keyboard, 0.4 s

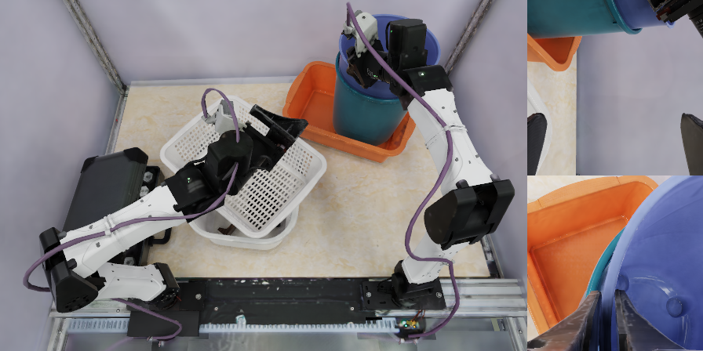R 190 628 642, -48 44 76, 73 -27 62, 7. L 33 604 430, 50 20 84, 39 -92 -1, 83. Camera 968, -3 88 48, 100 4 0

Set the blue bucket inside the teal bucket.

R> w1 x7
